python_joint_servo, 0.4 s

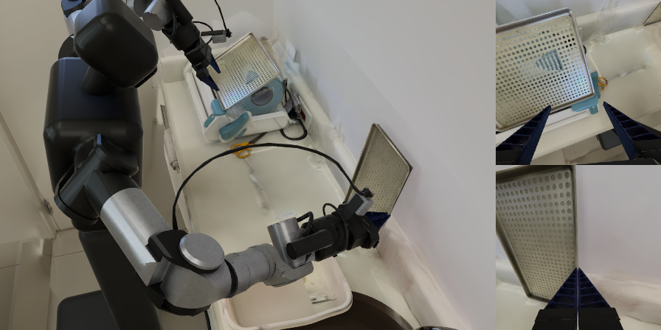R joints -53 -79 66 -92 -123 -20 -123, 619 -312 172, 96 26 -12, 26 -97 -3, 4. L joints 36 92 59 -137 92 67 63, 342 320 207, 54 -15 -83, -25 -97 1, 103. Camera 122 -888 997, 18 70 -69, 97 -26 0
right.servo_j([-0.931, -1.371, 1.148, -1.609, -2.147, -0.356, -2.148])
right.gripper.move(0.004)
left.servo_j([0.625, 1.602, 1.030, -2.385, 1.608, 1.167, 1.103])
left.gripper.move(0.103)

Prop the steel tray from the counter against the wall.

right.servo_j([-0.931, -1.362, 1.147, -1.595, -2.145, -0.347, -2.142])
right.gripper.move(0.000)
